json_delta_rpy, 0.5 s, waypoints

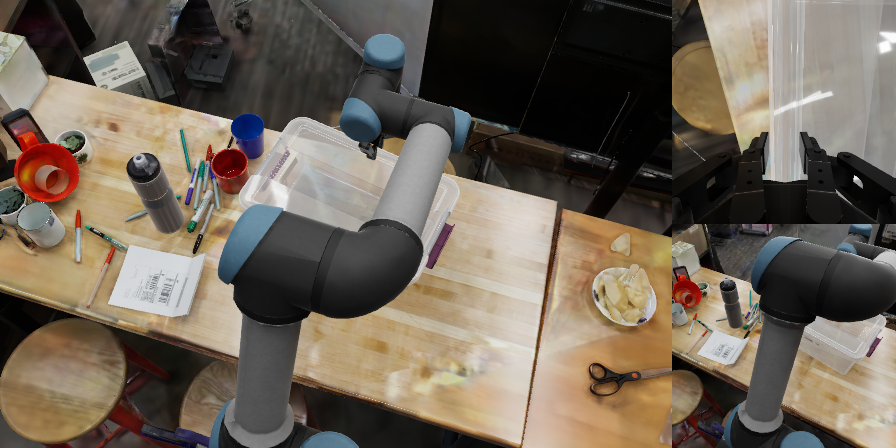R 672 83 176, -1 0 -100, -97 22 1, 27. Camera -116 -39 1270, 46 12 -88, 26 -97 0

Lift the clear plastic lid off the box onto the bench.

{"arm": {"position": {"x": -27.3, "y": 8.1, "z": 48.4}, "rotation": {"roll": -0.1, "pitch": -0.4, "yaw": 0.8}, "grip": 0.00}}
